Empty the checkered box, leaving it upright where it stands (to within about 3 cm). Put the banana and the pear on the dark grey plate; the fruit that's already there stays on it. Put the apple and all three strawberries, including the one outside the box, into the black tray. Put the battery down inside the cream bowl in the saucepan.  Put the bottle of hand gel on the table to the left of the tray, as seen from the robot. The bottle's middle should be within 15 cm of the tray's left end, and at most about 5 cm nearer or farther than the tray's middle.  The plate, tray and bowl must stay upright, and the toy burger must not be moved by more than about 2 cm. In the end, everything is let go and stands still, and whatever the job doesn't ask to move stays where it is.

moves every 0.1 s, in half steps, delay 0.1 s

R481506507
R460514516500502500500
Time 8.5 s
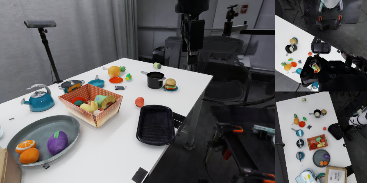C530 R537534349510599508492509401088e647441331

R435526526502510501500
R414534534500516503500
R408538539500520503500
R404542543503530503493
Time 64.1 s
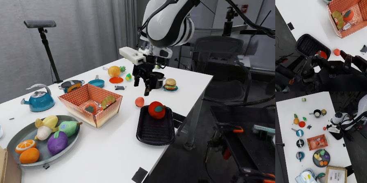C530 R502581389481598499448491585083e598451344

R391496525505500497500
R388498522504500495494
R385498522504502495494
R384498521507502495495
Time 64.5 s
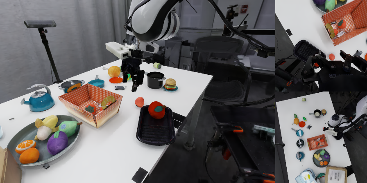C530 R489576390480598499447490584079e592454344

R384500521507500495500
R382504519505500497500
R382506519505500497500
R381514521505500497495
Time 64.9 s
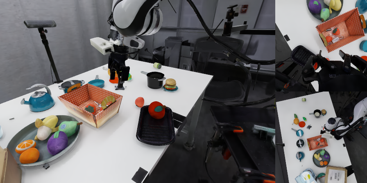C530 R475572391480598500445489583076e585460344

R378522521504502495495
R377528520504502495500
R382550519
R388570522
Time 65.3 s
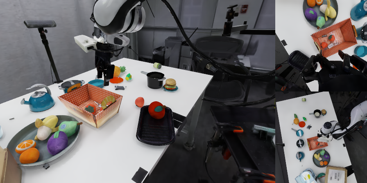C530 R460570391480598500444489582071e576468345

R397582524503502497500
R420596525
R441598523
R459594520
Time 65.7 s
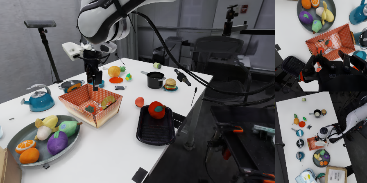C530 R449578392482598502443488581071e567480346

R470582516
R473568513497506503500
R475550513497506503500
R477546512499506504500
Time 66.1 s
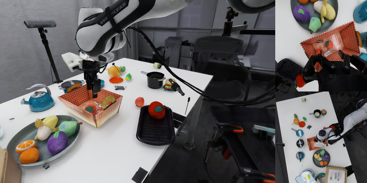C530 R447587393483599502442488581071e564487348

R477544512498506506500
R478546510498506506500
R478548510498506506500
R478550510498506506500
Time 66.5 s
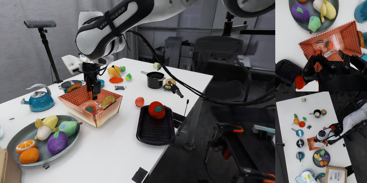C530 R446589393484599502442489581071e563489348

R477550509498506506500
R477544509498506506500
R478538510498506506500
R478532510498508506500
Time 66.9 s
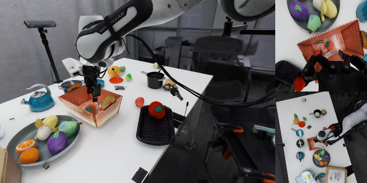C530 R446592393484599502442489581071e562491348

R481530510498508506500
R481530510498506506500
R485528508499506504500
R489520506
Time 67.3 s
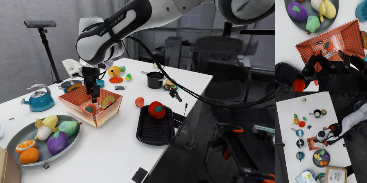C530 R445594394482598502444488582071e562493349

R492510503
R496500499
R498494499
R501494498
